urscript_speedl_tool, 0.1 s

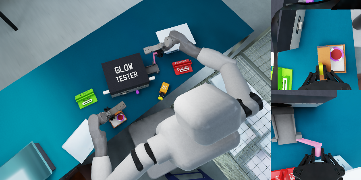R 159 1175 608, -25 95 18, -30 -25 92, 15. L -137 1163 185, 19 93 33, 56 18 -81, 10. Camera 1263, 1 96 27, 100 -1 0

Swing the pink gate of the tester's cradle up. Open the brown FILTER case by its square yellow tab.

speedl(in_tool([0.001, 0.004, 0.003, 0.00, 0.00, 0.00]), a=5) # right
rq_move(214) # right
speedl(in_tool([-0.003, -0.009, -0.001, -0.13, 0.00, -0.02]), a=5) # left
rq_move(234) # left
